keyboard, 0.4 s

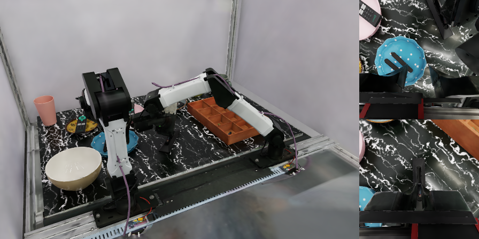R -45 656 1000, 21 62 75, 96 1 -28, 9. L -230 623 922, 49 70 52, 74 -2 -68, 62. Camera 705, 0 51 86, 100 0 0

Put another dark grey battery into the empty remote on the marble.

R> f2 s1 x9
